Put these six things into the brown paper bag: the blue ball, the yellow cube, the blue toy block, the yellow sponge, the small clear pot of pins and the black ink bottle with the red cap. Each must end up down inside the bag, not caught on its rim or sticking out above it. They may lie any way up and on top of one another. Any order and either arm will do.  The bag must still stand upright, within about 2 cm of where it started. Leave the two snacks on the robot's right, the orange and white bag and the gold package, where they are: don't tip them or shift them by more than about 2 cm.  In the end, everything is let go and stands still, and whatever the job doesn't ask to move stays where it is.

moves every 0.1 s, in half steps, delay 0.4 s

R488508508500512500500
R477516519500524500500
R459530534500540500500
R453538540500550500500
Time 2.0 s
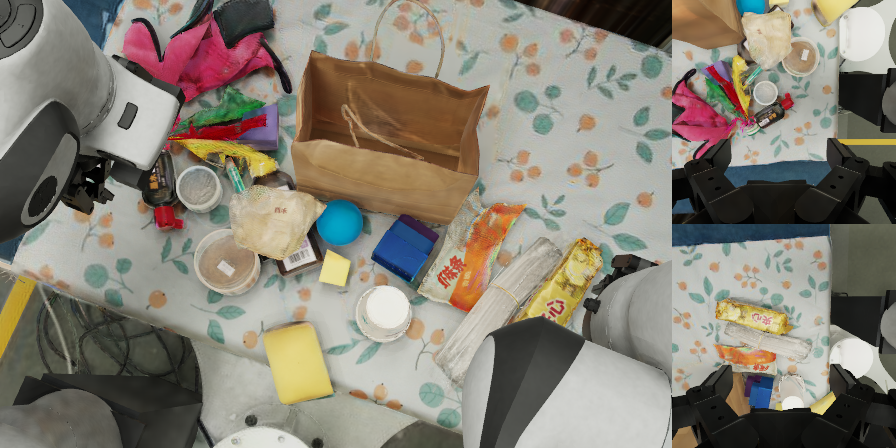C580 R568707262501600501463501407085e523624152 L453709308501600500463501407085e407623198

R448540544500554500500
R448538544500554500500
R448538544500554500500
R448538544498556501500
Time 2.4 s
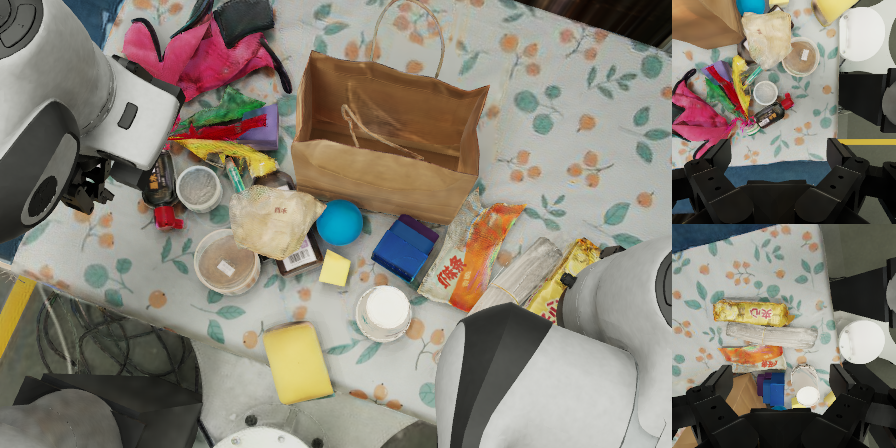C580 R560711267500600501439501421085e522622156 L453709308501600500463501407085e407623198

R446538546498556501500
R446538546500554500500
R448538546499554498500
R449540543499556498500
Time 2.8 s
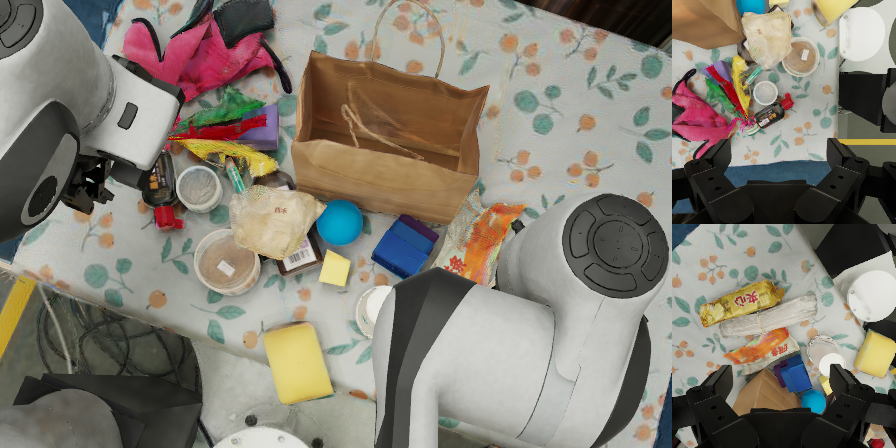C580 R548721277500600500410500457085e521619166 L453709308501600500463501407085e407623198

R455544541500556500500
R461548539501554502500
R471556533500554500500
R475558532500554500500
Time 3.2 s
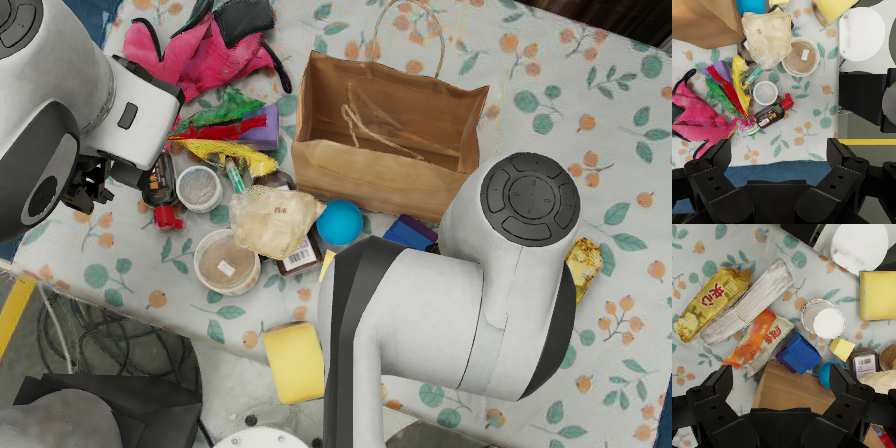C580 R537729286500600500400500497085e522617178 L453709308501600500463501407085e407623198

R486560526499550498500
R493558522500546500500
R499544515500534500500
R501530510500522500500
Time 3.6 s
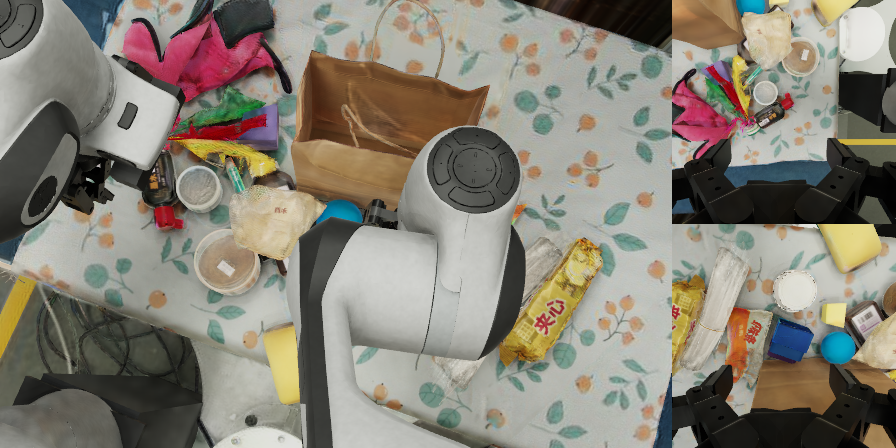C580 R531740292500600500407500537085e525616190 L453709308501600500463501407085e407623198

R500512506499510498500
R499502503
hold
hold
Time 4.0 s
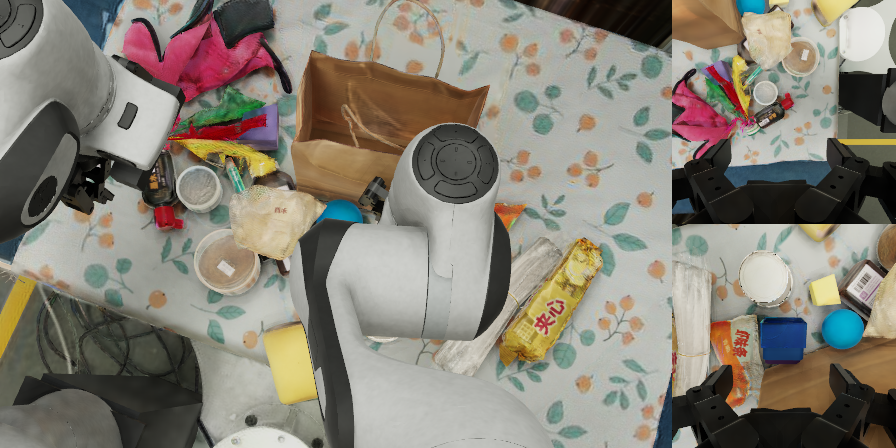C580 R531748294499600500417500555085e528617198 L453709308501600500463501407085e407623198

hold
hold
hold
hold
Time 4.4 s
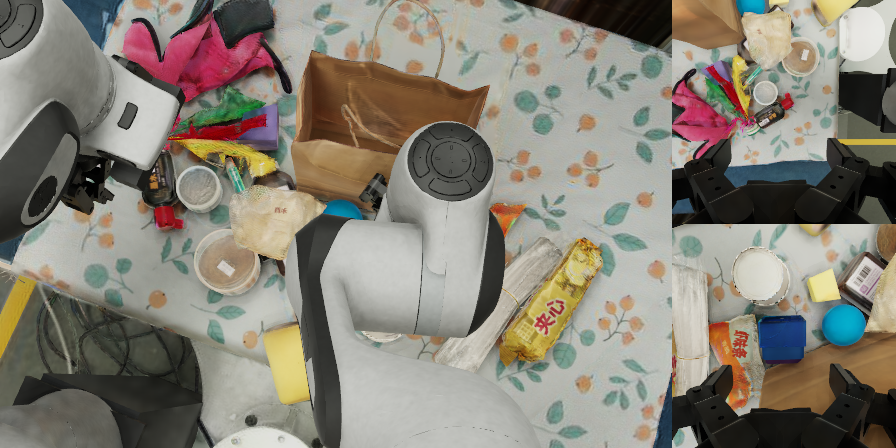C580 R530748295500600500418500557085e527617200 L453709308501600500463501407085e407623198

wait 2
R499524498500498500500
R497546497
R499574496501496502500
R500584500
R496588499e402538566
R491598499e375550574
R495598504492500494500e338558581
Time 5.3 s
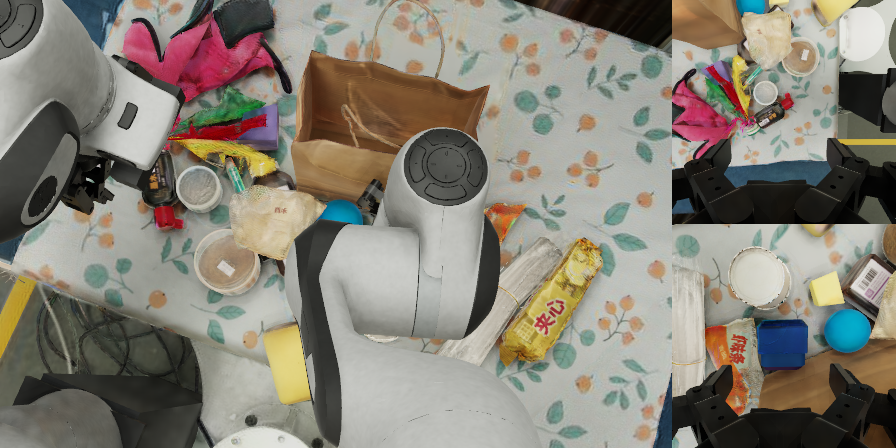C580 R531755294500600500417500556085e530618203 L453709308501600500463501407085e407623198

R504610499492500490500e310566586
R515614488489500487460e302566582
R526610491490500484460e294566577
R533594492491500482460e285562563
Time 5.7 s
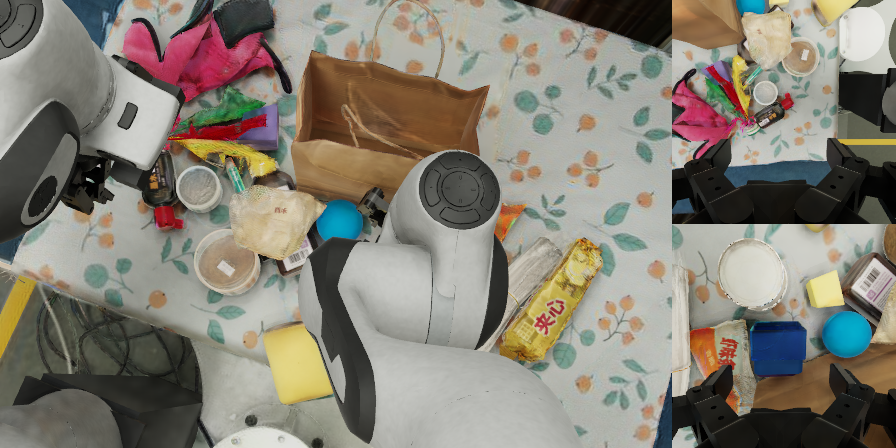C580 R528756295494600504416493554085e535618206 L453709308501600500463501407085e407623198

R537576496495498479460e281556547
R540560499497498480460e285552533
R539546503499498479460e291548521
R500500500500500500460
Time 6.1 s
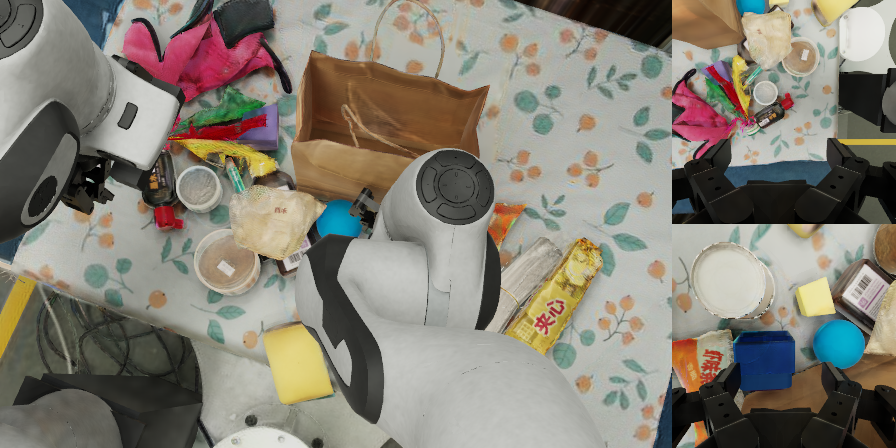C580 R525763294491600501417492555062e536619210 L453709308501600500463501407085e407623198

R500500500500500500466
R500490500500500500476
R502494499500500500485
R500494500500500500495e502498493
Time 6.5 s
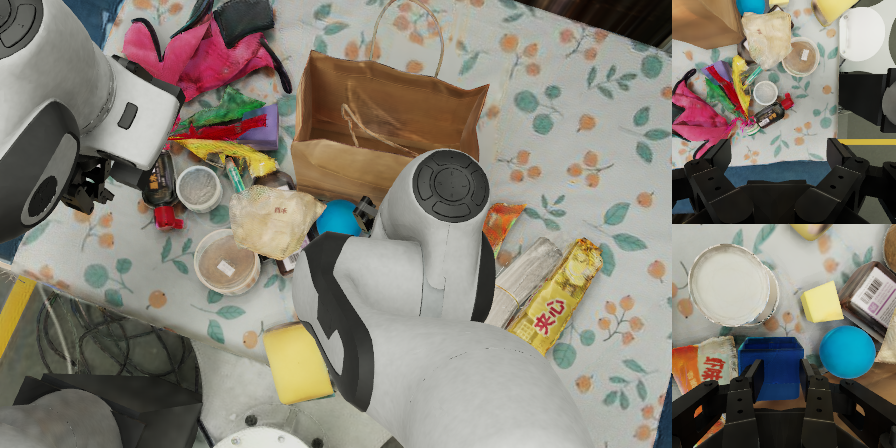C580 R525764293492600499417493555024e535620212 L453709308501600500463501407085e407623198

hold
R502504499
hold
hold
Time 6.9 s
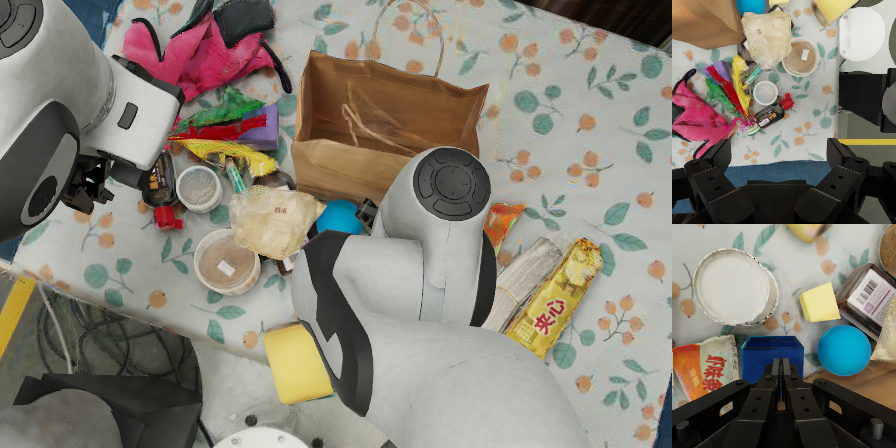C580 R525762293491600499417493555001e535619210 L453709308501600500463501407085e407623198

hold
R503500501501496497540
R508498504501492497540
R510496505502488495540
R515494505502484495540
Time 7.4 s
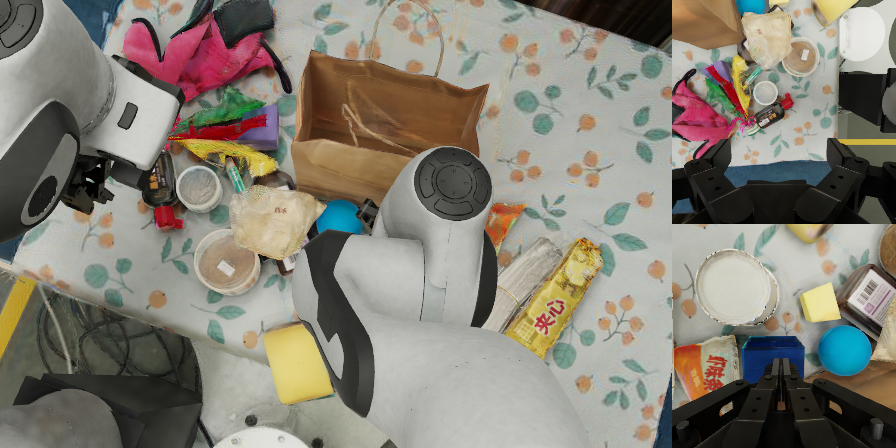C580 R525763293491600499417493555001e535619210 L453709308501600500463501407085e407623198

R512492504502486495540
R512492504503488497540
R510494503503490497540
R507496502501492497536
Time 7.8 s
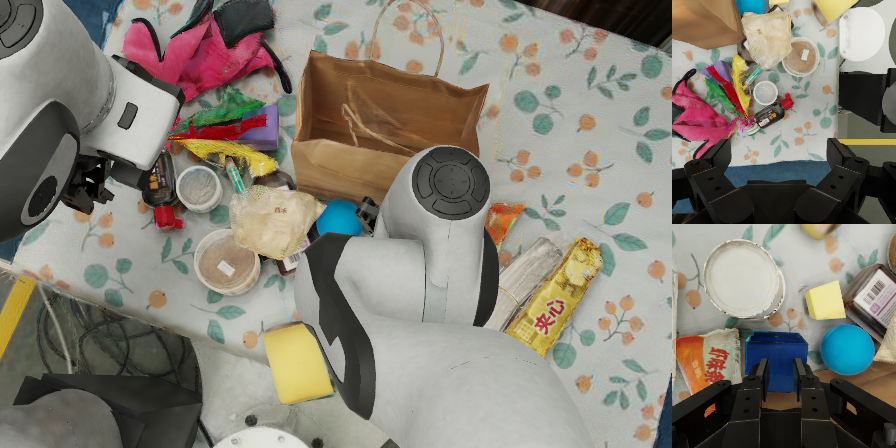C580 R527762294495600500412495547036e535619210 L453709308501600500463501407085e407623198

R504498499499496498527
R504498499500498500518
R502498499500500500509
hold
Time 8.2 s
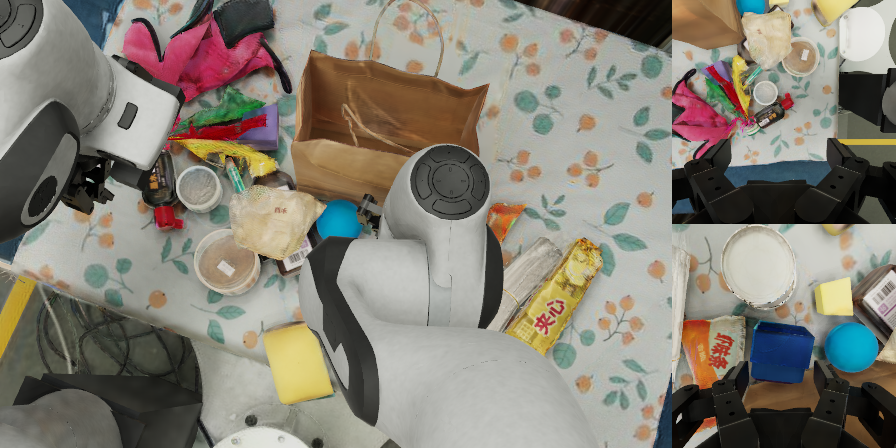C580 R529761295496600501409496541067e535619210 L453709308501600500463501407085e407623198

hold
hold
hold
hold
